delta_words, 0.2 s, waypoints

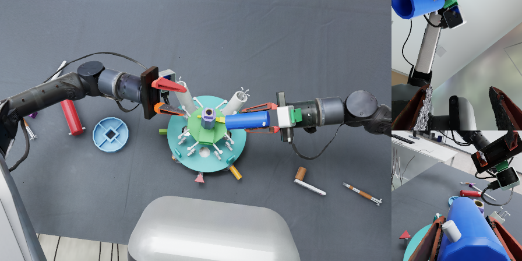R 121 761 231, -98 16 -6, -11 -29 95, 34. L -32 701 253, 89 -28 -35, 1 -77 64, 51. Camera 1027, 0 96 26, 100 0 0

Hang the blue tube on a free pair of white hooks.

R left 26 up 22 away 2 ccw 1 tipleft 9 close 14 L right 0 open 1
